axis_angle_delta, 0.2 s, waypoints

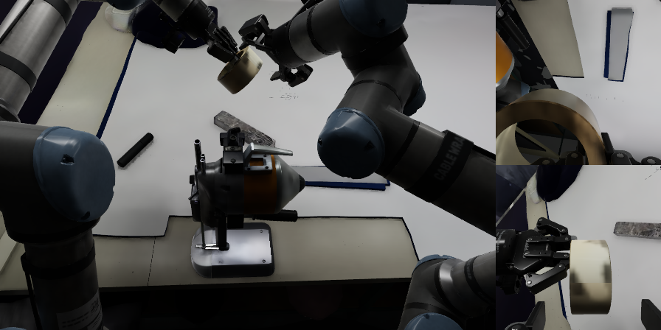R 477 -63 524, 63 40 -67, -22 -73 -65, 88. L 578 -34 456, -22 -73 -64, 97 -15 -17, 19. Camera -120 -1 896, 65 -6 -76, -4 -100 5

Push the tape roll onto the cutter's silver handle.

right position: 3.7 2.2 -3.9; rotation: 0.61 0.31 -0.73 0.6
left position: 0.0 0.0 0.0; rotation: -0.90 0.33 0.27 0.4; gripper: 0.0
